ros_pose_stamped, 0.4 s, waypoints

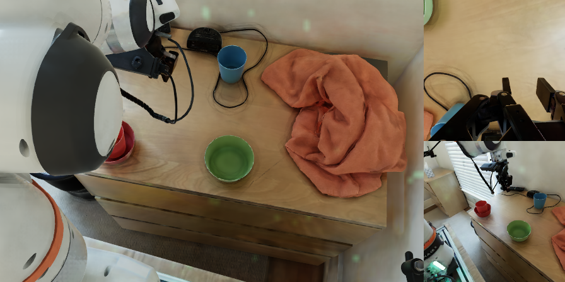R 491 66 147, 0 -15 -99, 10 98 -15, 37. Camera 2 -202 957, 40 11 -91, 27 -96 0
pose: {position: {x: 0.4908, y: 0.0656, z: 0.1470}, orientation: {x: 0.048, y: 0.996, z: -0.073, w: 0.005}}
gripper: {position: 0.0367}

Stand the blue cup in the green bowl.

pose: {position: {x: 0.6336, y: -0.0398, z: 0.1347}, orientation: {x: 0.035, y: 0.996, z: -0.083, w: -0.004}}
gripper: {position: 0.0375}
